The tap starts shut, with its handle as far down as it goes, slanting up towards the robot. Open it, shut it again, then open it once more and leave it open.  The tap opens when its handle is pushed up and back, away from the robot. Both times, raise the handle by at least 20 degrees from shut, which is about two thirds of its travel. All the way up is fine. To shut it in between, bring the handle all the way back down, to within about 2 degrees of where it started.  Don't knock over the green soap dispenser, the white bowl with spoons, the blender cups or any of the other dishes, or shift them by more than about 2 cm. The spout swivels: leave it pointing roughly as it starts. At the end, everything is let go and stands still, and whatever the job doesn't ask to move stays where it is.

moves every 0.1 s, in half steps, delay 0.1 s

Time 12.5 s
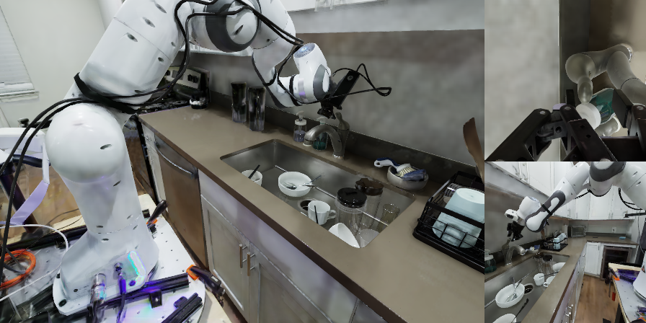C528 R596576491555571543443570457043e483495389

R532504532499500498500
R532476532500500496500
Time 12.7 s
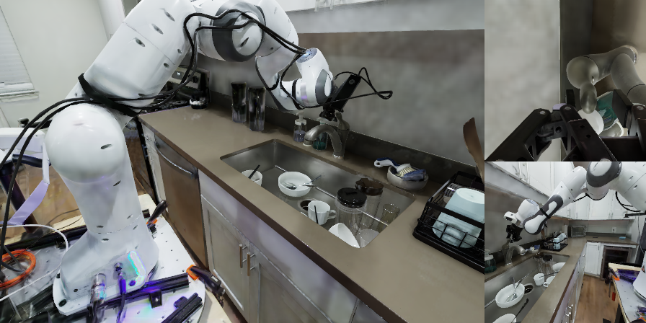C528 R599577493556570544444571458043e485499391

R536464534505502492500
R537464536507502488500
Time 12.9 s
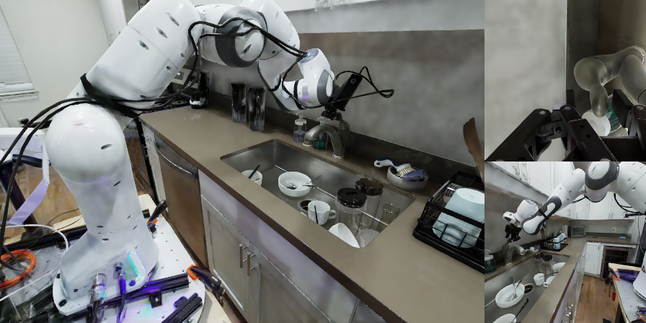C528 R602574494557569544445572458043e486500391

R541476538509502487500
R547480544513502483500
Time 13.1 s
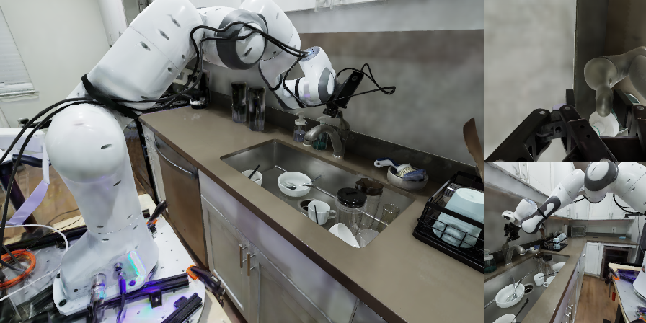C528 R604573496559567545447574459043e486502392

R546486542510502486500
R541492538508502490500
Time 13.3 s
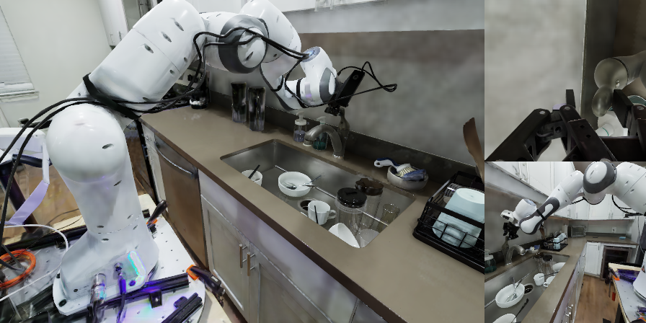C528 R606572497560565546449576460043e487504393

R532492532507502493500
R524492527506502494500
